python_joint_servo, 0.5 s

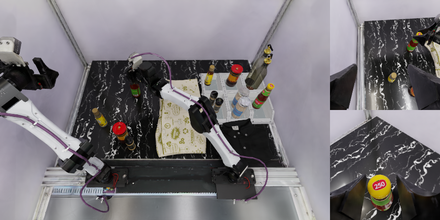R joints 46 145 129 4 0 0, 504 209 183, 69 69 -20, 71 -71 0, 53. L joints 55 82 127 -78 57 28, 249 439 475, 95 -9 -30, -9 -100 1, 86. Camera -189 13 951, 51 1 -86, 0 -100 -1
right.servo_j([0.801, 2.530, 2.254, 0.065, 0.007, 0.004])
right.gripper.move(0.053)
left.servo_j([0.959, 1.430, 2.220, -1.358, 0.990, 0.484])
left.gripper.move(0.086)

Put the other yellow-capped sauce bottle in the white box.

right.servo_j([0.801, 2.546, 2.252, 0.080, 0.007, 0.004])
right.gripper.move(0.046)
